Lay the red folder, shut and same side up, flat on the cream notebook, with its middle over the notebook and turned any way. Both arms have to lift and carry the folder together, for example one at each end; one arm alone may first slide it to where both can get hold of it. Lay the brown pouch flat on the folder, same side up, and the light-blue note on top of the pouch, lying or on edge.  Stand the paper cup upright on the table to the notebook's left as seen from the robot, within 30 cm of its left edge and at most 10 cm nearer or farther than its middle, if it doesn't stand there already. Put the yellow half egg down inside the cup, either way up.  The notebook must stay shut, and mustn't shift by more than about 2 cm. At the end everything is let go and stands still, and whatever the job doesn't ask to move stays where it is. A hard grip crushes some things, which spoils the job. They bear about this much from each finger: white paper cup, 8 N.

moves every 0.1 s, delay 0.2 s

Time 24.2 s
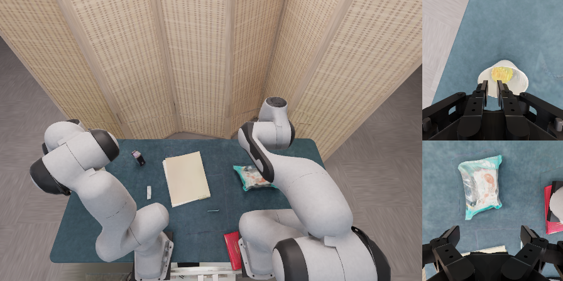C556 R553710376501600497505497400085e558622260 L335760388485598491586518548014e406629324

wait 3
L498499505496498494500
L496498511491497489500
L492497518487497486540
L491500520487496487540
L492502517487496486540
L491501516487496487540
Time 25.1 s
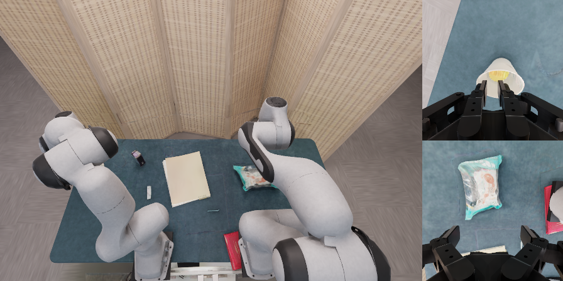C556 R553710376501600497505497400085e558622260 L334759392500598478586511550021e402634330

L493500511492497492540
L495500510493498493540
L497501507493498493533
L494501510492498492524
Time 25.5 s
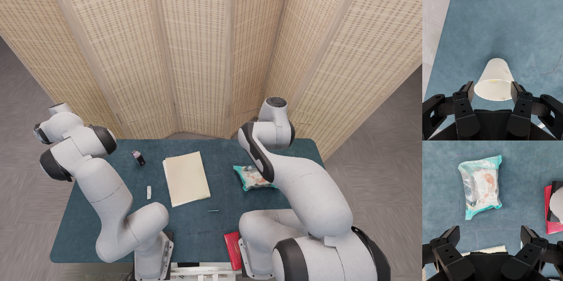C556 R553710376501600497505497400085e558622260 L331759397516592465585505553057e393646341

L494504510495498495515
L497502505495498495506
L497502504495498495500
L496505506494498494500
